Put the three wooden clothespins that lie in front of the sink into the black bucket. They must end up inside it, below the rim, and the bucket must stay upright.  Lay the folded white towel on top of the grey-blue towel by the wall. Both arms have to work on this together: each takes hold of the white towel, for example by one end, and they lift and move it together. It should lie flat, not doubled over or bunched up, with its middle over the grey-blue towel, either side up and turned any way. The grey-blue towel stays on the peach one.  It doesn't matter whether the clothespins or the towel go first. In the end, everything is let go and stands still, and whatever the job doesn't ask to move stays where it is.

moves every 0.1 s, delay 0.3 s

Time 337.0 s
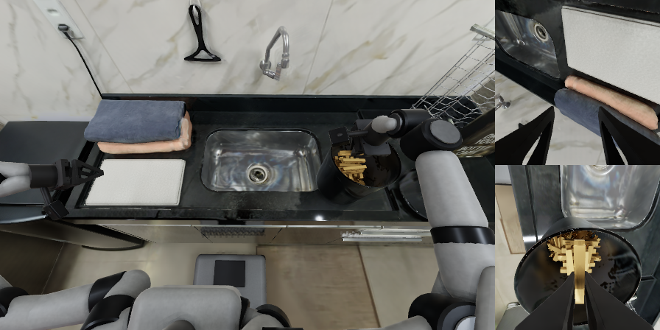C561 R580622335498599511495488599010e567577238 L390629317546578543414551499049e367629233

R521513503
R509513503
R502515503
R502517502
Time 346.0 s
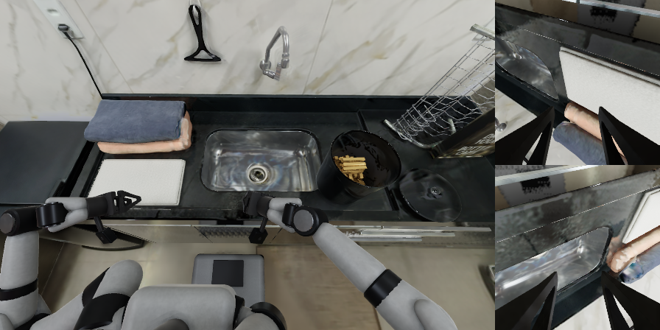C561 R501657309455579543413451500049e565581223 L406656307545578544414551499049e371652218

B503519500
B503519500
B504518500
B504518500
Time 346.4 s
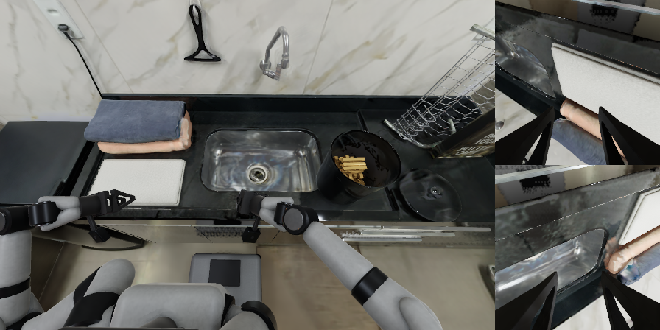C561 R496657310455579543413451500049e560581223 L401656308545578544414551499049e366652218

B504518500
B503519500
B503519500
B503519500
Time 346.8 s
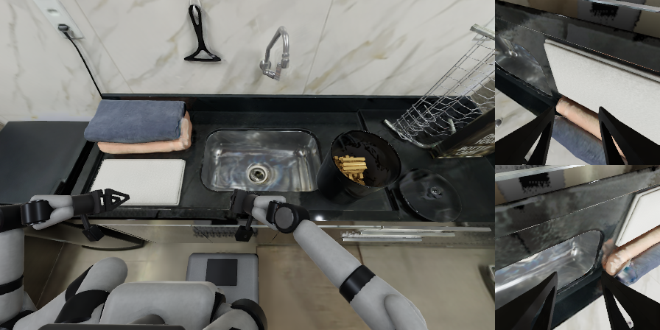C561 R491657311455579543413451500049e555581224 L396656309545578544414551499049e361652219

B503519500
B503519500
B503519500
B503519500
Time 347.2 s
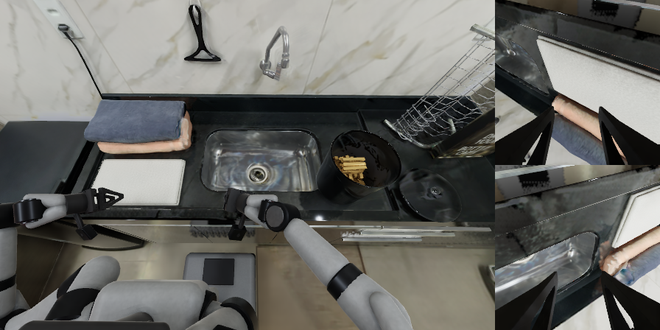C561 R486657311455579543413451500049e551581225 L392656309545578544414551499049e356652220

B503518500
B503518500
B503518500
B504519500
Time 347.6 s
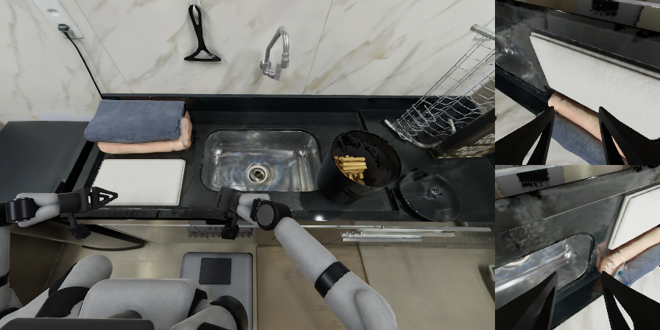C561 R481657312455579543413451500049e545581226 L386656310545578544414551499049e351652220

B504519500
B504519500
B503519500
B503519500
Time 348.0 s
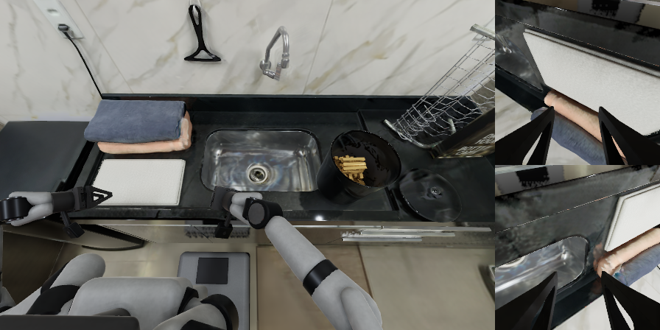C561 R476657313455579543413451500049e540581226 L381656311545578544414551499049e346652221

B503519501
B503519500
B503518500
B503518500
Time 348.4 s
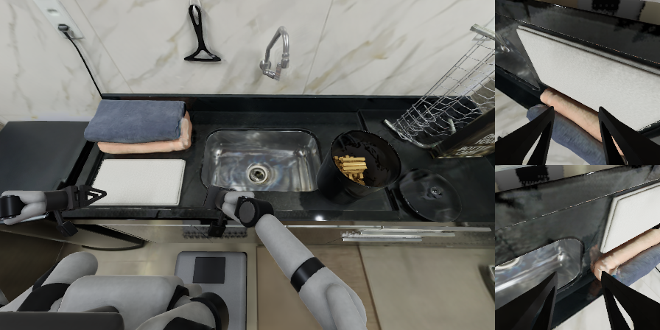C561 R471657313455579543413451500049e536581227 L377656311545578544414551499049e341652222

B503518500
B503519500
B503519500
B503519500
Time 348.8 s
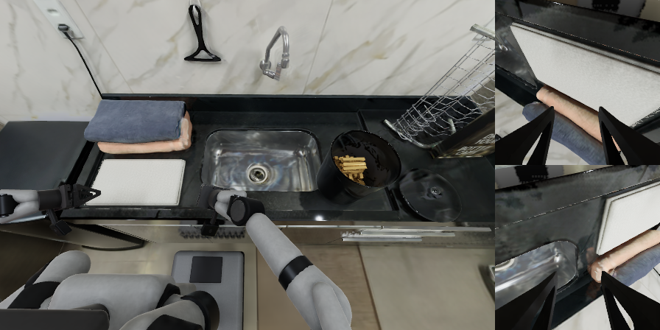C561 R466657314455579543413451500049e530581228 L371656312545578544414551499049e336652222

B504519500
B504519500
B504519500
B503519500
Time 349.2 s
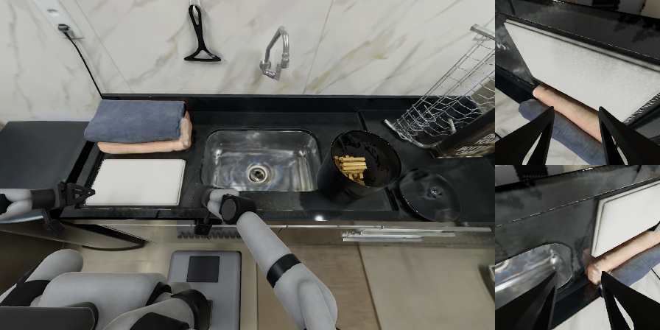C561 R461657315455579543413451500049e525581228 L366656313545578544414551499049e331652223

B503518500
B503518500
B503518500
B503519500
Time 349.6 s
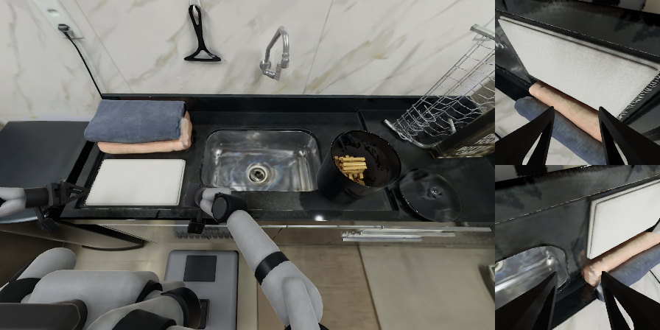C561 R456657316455579543413451500049e520581229 L361656314545578544414551499049e326652224

B503519500
B503519500
B503519500
B503519500
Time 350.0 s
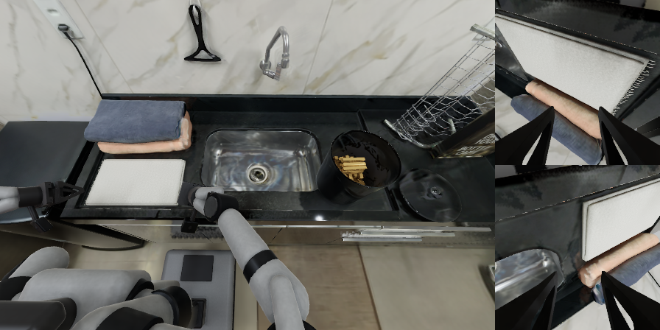C561 R451657316455579543413451500049e515581230 L356656314545578544414551499049e321652224

B504518500
B504518500
B504518500
B503519500
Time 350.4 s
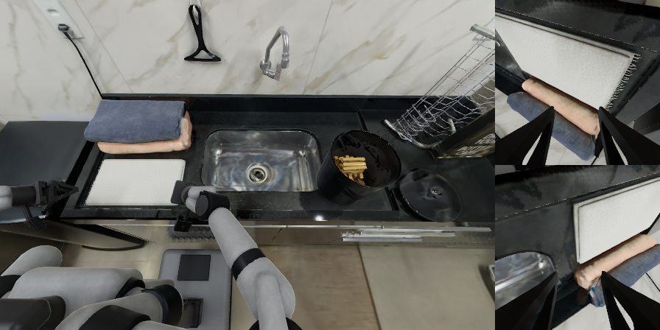C561 R446657317455579543413451500049e510581230 L352656315545578544414551499049e316652225

B503519500
B503519500
B503519500
B503519500
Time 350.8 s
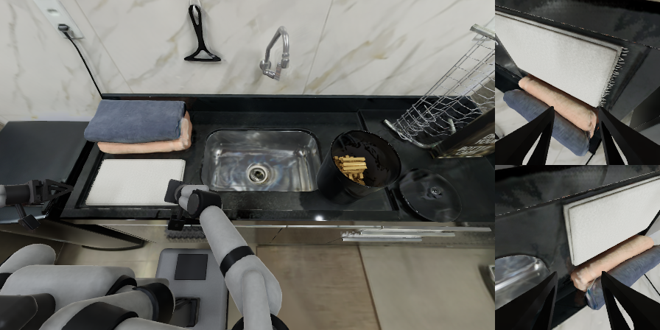C561 R441657318455579543413451500049e505581231 L346656316545578544414551499049e311652226

B503519500
B502514500
B502509500
hold
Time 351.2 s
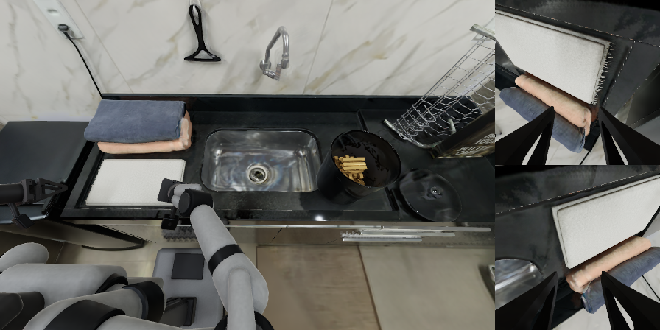C561 R436657318455579543413451500049e500581232 L341656316545578544414551499049e306652226

hold
hold
hold
R499509510 L503509511
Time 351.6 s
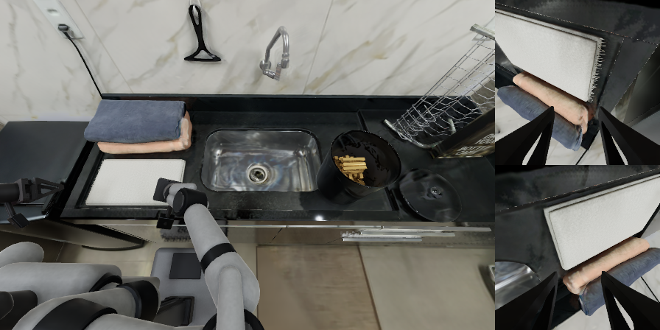C561 R433657319455579543413451500049e497581233 L338656317545578544414551499049e303652227

R499520521 L506519522500499501500
R499525525 L508518526
R497524524 L508514526
R496522525 L508516526
R497521523 L508515524
R498513515 L505506516
